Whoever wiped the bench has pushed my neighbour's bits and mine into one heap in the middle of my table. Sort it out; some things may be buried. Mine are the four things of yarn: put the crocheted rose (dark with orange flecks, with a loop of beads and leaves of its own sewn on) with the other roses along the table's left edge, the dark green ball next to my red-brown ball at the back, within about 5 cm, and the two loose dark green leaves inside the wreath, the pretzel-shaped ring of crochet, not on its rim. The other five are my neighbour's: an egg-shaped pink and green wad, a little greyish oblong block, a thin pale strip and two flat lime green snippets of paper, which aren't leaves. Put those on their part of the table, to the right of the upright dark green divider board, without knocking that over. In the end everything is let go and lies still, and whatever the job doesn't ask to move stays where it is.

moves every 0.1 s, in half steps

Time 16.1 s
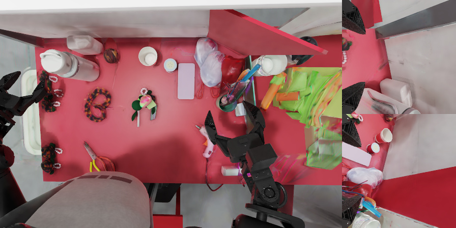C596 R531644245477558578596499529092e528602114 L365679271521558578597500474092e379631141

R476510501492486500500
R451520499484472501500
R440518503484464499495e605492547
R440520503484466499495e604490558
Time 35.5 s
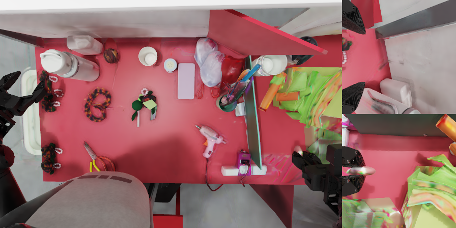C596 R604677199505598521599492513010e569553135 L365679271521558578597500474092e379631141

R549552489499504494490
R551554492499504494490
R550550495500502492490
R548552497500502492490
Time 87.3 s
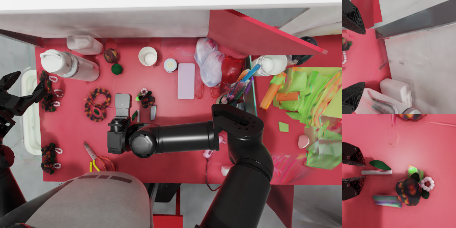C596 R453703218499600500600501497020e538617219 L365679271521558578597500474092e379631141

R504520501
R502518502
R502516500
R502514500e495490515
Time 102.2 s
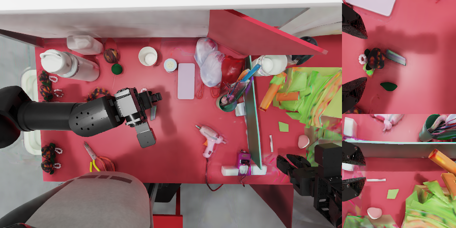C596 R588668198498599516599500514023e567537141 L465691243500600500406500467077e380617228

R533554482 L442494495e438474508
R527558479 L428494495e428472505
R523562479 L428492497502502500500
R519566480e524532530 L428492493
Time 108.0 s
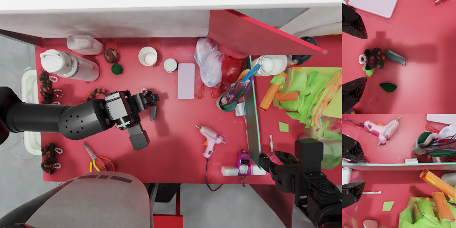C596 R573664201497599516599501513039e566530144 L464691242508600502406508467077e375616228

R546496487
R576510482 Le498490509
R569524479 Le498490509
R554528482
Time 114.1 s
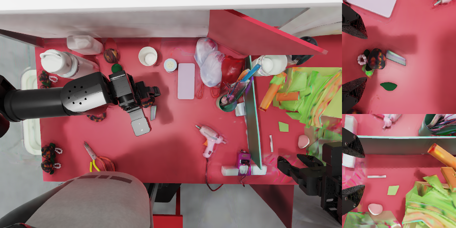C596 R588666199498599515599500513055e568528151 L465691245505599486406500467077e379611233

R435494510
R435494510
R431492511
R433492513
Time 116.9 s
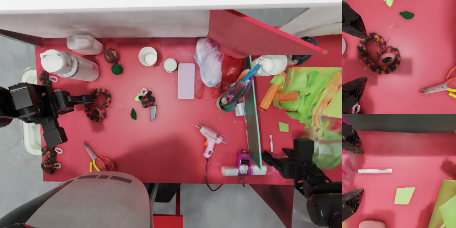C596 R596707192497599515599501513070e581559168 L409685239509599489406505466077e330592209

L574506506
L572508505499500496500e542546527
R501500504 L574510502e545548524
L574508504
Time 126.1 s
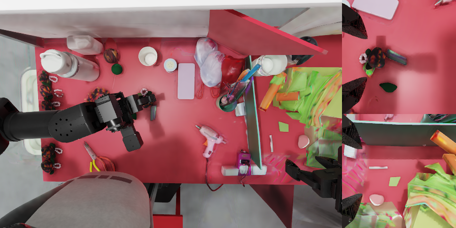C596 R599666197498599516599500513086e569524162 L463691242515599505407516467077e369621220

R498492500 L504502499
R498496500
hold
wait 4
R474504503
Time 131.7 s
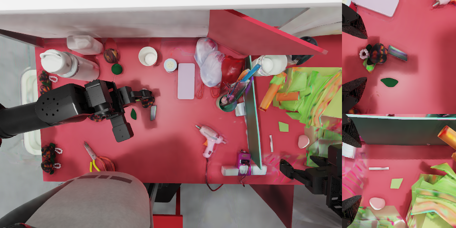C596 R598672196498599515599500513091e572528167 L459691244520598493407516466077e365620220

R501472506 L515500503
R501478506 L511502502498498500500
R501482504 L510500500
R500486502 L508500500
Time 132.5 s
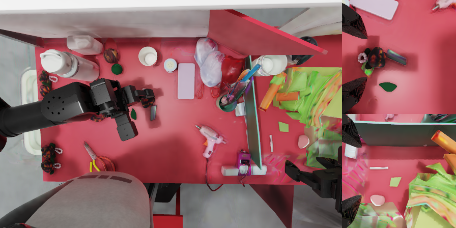C596 R599666197498599515599500513091e569523168 L462691244520598492408516465077e368620220

R499492504 L506500501
R498496502
hold
hold
hold
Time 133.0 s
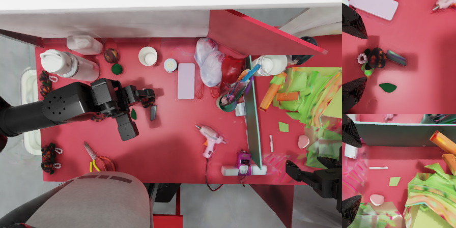C596 R599665198498599515599500513091e569522168 L462691244520598492408516465077e368620221

hold
hold
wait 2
L507520497505502513500
L515542491511502528500
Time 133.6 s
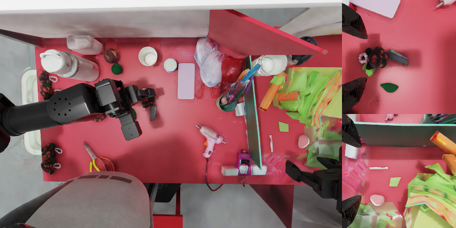C596 R599665197498599515599500513091e569522168 L463694245513599495407510465077e371621222

L519532484508504519500
L512528486501504506500
L500534500
L502536498501500504500
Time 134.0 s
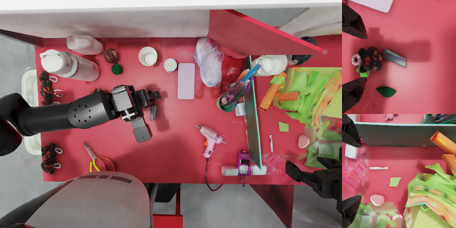C596 R599665197498599515599500513091e569522168 L465699244507600497406506467077e378622222

L503530493
L503524493
L501520494
L501518494500500502500e507498505
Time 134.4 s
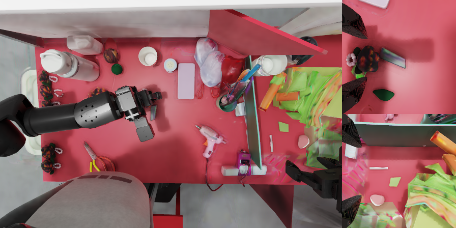C596 R599665197498599515599500513091e569522168 L466705243506600498406505466077e380623222

L501516494e509498504
L500510500
L500510500
L500510500
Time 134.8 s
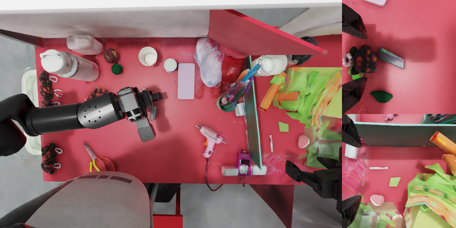C596 R599665197498599515599500513091e569522168 L466707243505600498406504466077e381623222

L500508498
L499504496
L501502496500502502460
L501502496500502502460
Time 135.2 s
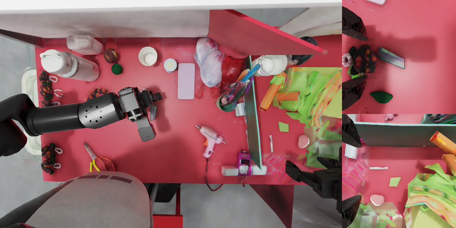C596 R599665197498599515599500513091e569522168 L466707243505600498406504467061e381623222

L499502496498500500460
L498502500500500500460
L498502500500500500460
L498502498500500500460
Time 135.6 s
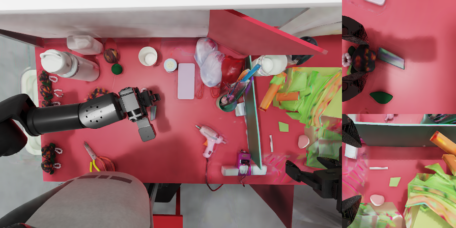C596 R599665197498599515599500513091e569522168 L466707243505600498406504467052e381623222

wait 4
L500484498
L500468498
L484436501
L464414503
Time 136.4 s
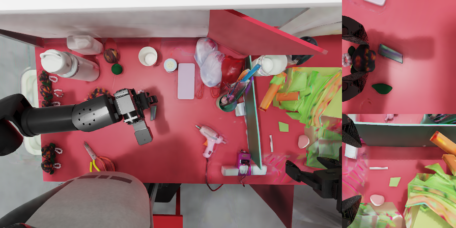C596 R599665197498599515599500513091e569522168 L462700241504600497406503467052e377622222

L450426505
L454452503
L457468500
L465472500e463476509
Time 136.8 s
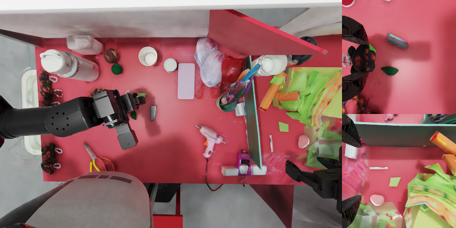C596 R599665197498599515599500513091e569522168 L453691240505600497406503467052e367619222

L480482504e478476514
L485484507
L484486503
L484486503
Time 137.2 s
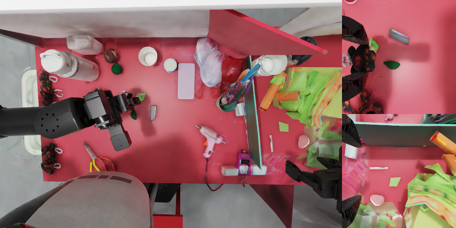C596 R599665197498599515599500513091e569522168 L449689240505600497406503467052e362615223

L489486504
L491486504
L489486504e486478513
L489486504e486476515
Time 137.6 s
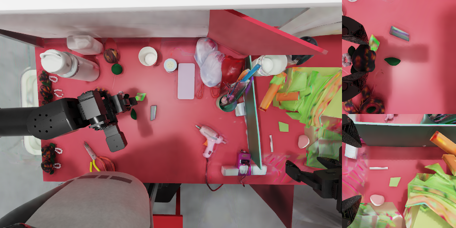C596 R599665197498599515599500513091e569522168 L447687239505600497406504466052e360614223

L491488506
L496494503
L501496504
L503496504
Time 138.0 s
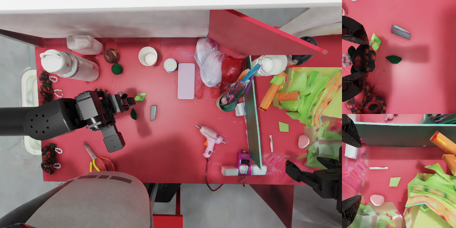C596 R599665197498599515599500513091e569522168 L445687239505600498406503467052e359612224

L503496504
L503496504
L503496504
L502498502
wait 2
R470498504 L483500495
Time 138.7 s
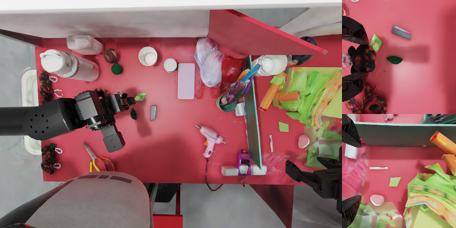C596 R598665198498599515599500513091e568522168 L445686240505600498406504467052e358612224

R440498507 L465500488
R426498508498502502500 L452504485
R428498507496502501492 L452506481
R427498510498500500492 L452506481
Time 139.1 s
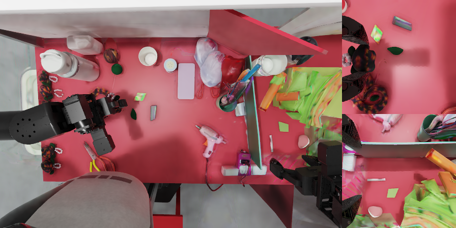C596 R586665199499599514599500512090e566519168 L438686238505600498406504467052e351610221

R425498510498500500494 L452504483
R428500507498500500493 L452504481
R427500510498500500495 L452506481
R428500507 L454506480
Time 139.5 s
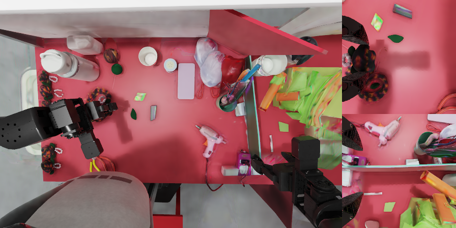C596 R570665201499599513599500512080e565517169 L428687234505600498406504467052e342606215

R429504511498500502494 L452504483
R427510512 L450504481
R427512512496500501500 L452506481
R427514512496500501495e517520527 L452506481
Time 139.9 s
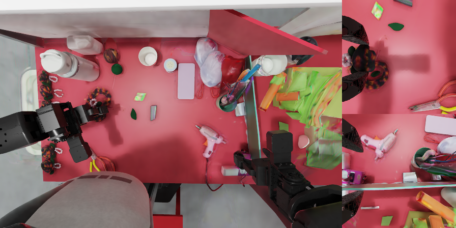C596 R556666204499599512599500511075e567519171 L420687231505600498406505467052e335601210

R428516516 L452504481
R427516514 L452504481
R427516514496500503494 L452504481
R425518514496500501495 L450504481
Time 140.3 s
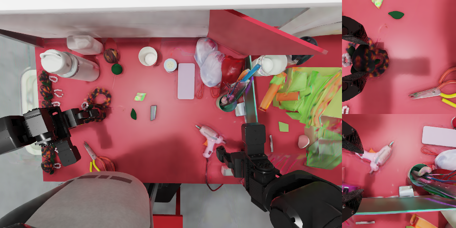C596 R543670207500599510599499510070e572527176 L411687228505600498406505467052e329596204

R428518516 L452504481
R425518514498498502495 L452506481
R427518514496500503500 L452506481
R428516516 L452504481
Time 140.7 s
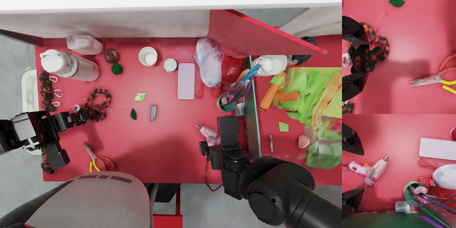C596 R529673210500600508599500510065e578542180 L402688226505600498406505467052e324589197

R428516518498500502494 L452504481
R428518516498500502495 L450504481
R428518516 L450504481
R428518516498500500495 L450504481
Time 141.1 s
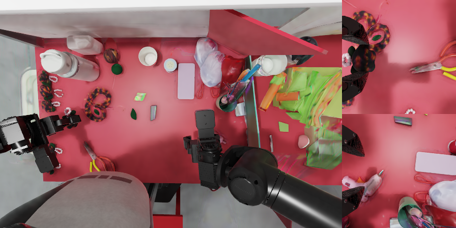C596 R515677213500600507599499510060e581564182 L393688223506600499406505467052e320583191

R428518516 L451504479
R426516518499500504500 L451504479
R428516518496500503494 L451504479
R428518520498502500495e456626506 L450504481
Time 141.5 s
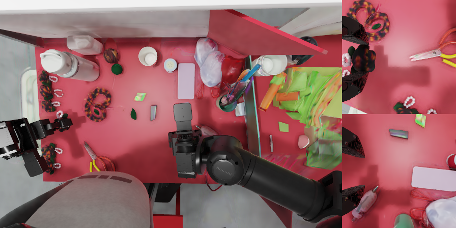C596 R501680216500600506600499510055e576589184 L385689220506600499406505467052e318577185

R428518518 L448504481
R428518516496500503494 L448506481
R430518515496500503495 L447506479
R430518515 L447504479
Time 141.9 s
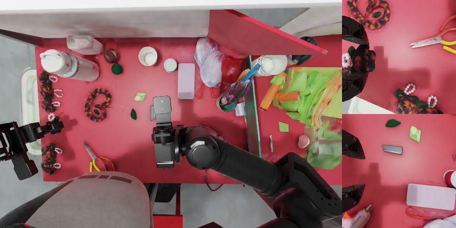C596 R487684219499600504600500509049e566608188 L376689217506600499406505467052e316570179

R431518513498500500495 L448504481
R430518515e456522580 L446506482
R432518517498498498500 L447506479
R434518516498498498495 L450512481
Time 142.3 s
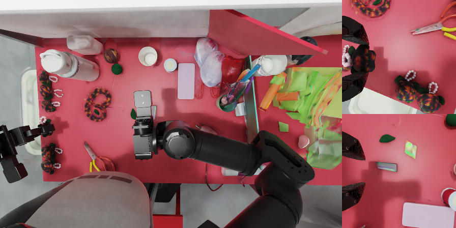C596 R473687222499600502600501508044e556615200 L367690214506600499406505467052e316566175

R432518517498498498495 L452520483
R436516516 L452522483
R436516516500498500494 L460532483
R434518515498500498495 L469542487e499510518
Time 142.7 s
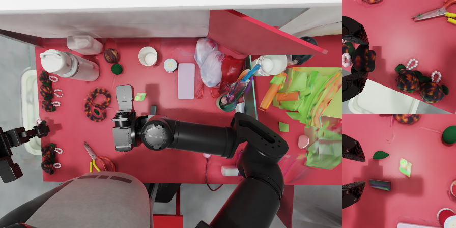C596 R460691225499600501600501508038e545618211 L359695212505600499406505467052e316565174

R434520515e436508551 L478546490
R446514514 L480552492
R457512510 L481562495
R478508504 L488546492
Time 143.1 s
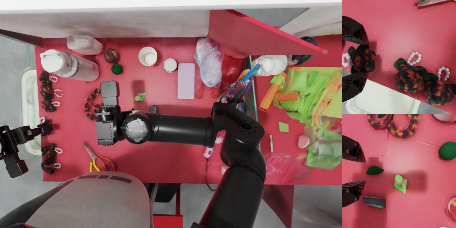C596 R450693228499600501600500508036e535620217 L356704212505600499406505467052e316569178

R494504501e494476534 L494526491
Re502474532 L497512494498500500527
R505498505 L497506494498500500527
L497502496498500500524
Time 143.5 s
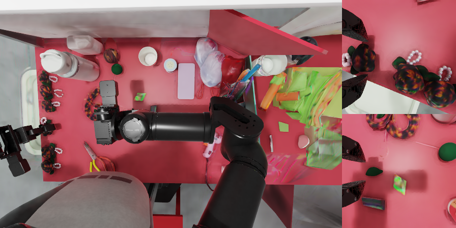C596 R449694228500600501600500508036e534617221 L356707211505600498406504467071e316572179

L497502496498500500511
L498502498
hold
hold
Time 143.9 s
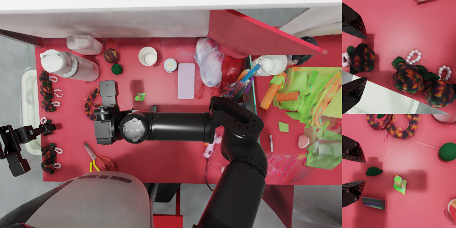C596 R449694228500600501600500508036e534617221 L356707211505600498406504467077e316571179

hold
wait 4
L498470500
L496440501
L495436507
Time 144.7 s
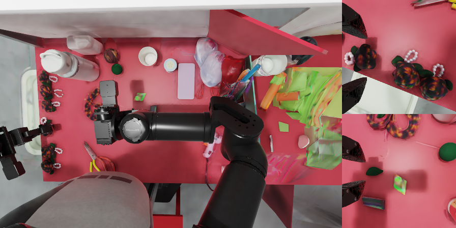C596 R449694228500600501600500508036e534617222 L355701210505600496406504467077e316567176

Re499474529 L496434509
Re498466535 L497428507
R503500506 L496428511
L498452509
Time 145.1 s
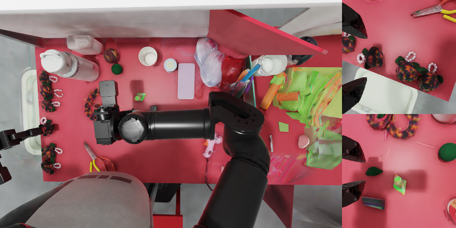C596 R449693228500600501600500508036e534613226 L355688210505600497406504467077e316558171

L498460509
Re496466533 L499460504
Re495462538 L498462509e506466491
R505498503 L497470507e505470495
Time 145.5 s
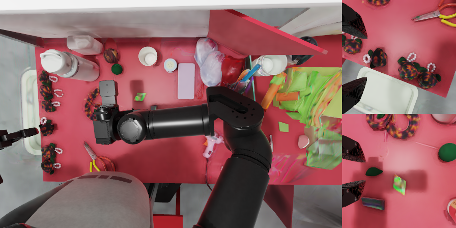C596 R449693228500600501600500508036e533610229 L355681211505600497406504467077e317553169

L498476500
L498482500
Re493466530 L500484500
Re492462532 L498486502
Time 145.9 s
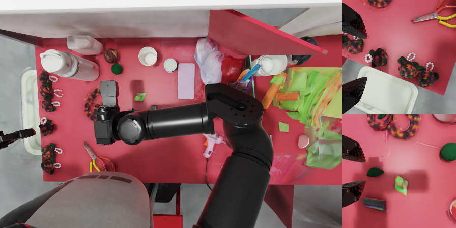C596 R449694228500600500600500508036e533608231 L354678211505600497406504467077e318550168

R503500506 L499486504
L499486504
L501486504
Re492470524 L500490502
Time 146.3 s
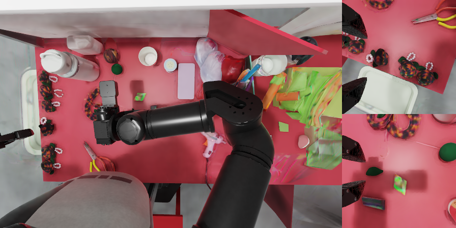C596 R449694228500600500600500508036e532606233 L354676211505600497406504467077e318548167

Re492472522 L501494504
R503498504 L500496502
L500498502
L500498502
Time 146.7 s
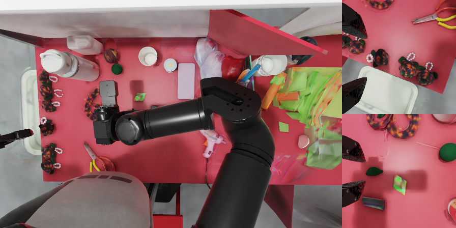C596 R449694228500600501600500508036e531603235 L354675211505600497406504467077e318548167

hold
hold
hold
hold
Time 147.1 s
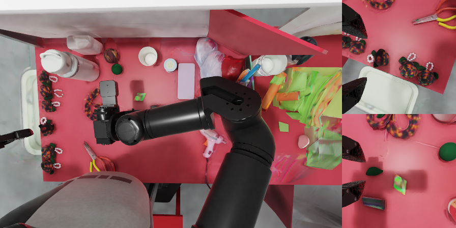C596 R449694228500600501600500508036e531603235 L354675211505600497406504467077e318548166

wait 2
R500524500
R500544500
R506550497
R503540495
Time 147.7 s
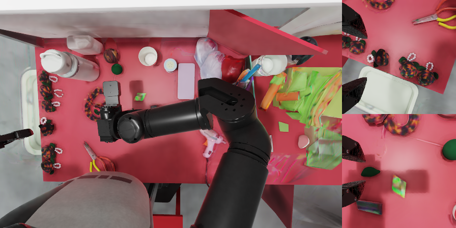C596 R449701228500600501600500508036e530605234 L354675211505600497406504467077e318548166

R504532497
R502526498
R502522500e493498503
R502518498e493496505
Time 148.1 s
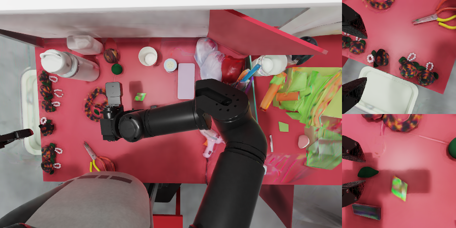C596 R449706227500600500600500508036e528606234 L354675211505600497406504467077e318548166

R504514501
R502512502
R500510502
R502512500
